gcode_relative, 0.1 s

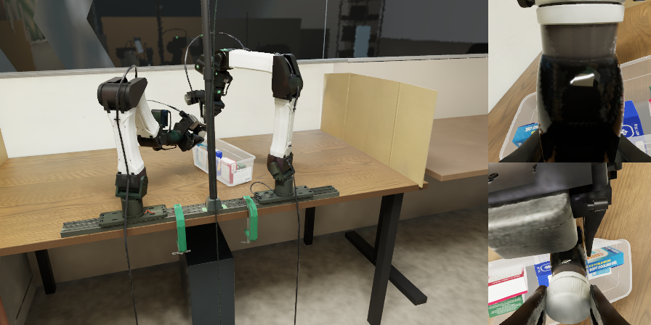R 266 -33 248, 27 30 -91, 93 16 33, 29. L 294 -11 167, 42 -89 -19, -86 -33 -39, 31. Camera -1024 196 577, 89 -26 -36, -29 -96 0

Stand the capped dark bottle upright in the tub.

T1 G91 G1 X0.0 Y0.0 Z0.0 A1.8 B2.4 C-6.7 S18.3
T2 G91 G1 X0.0 Y0.0 Z0.0 A0.0 B0.0 C0.0 S21.0
